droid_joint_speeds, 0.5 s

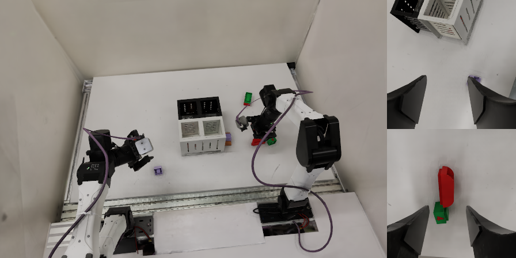R joints 3 101 74 -64 -15 -94, 313 -277 72, -4 26 -97, 99 13 0, 53. L joints -1 46 44 -40 48 56, 223 193 205, 47 -76 -45, -88 -35 -33, 62. Camera -184 49 966, 53 -3 -85, -10 -100 -2

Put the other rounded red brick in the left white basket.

[0.00, 0.03, -0.13, 0.16, 0.00, 0.02, 0.38, 0.00, 0.00, 0.00, 0.01, 0.01, 0.01, 0.27]
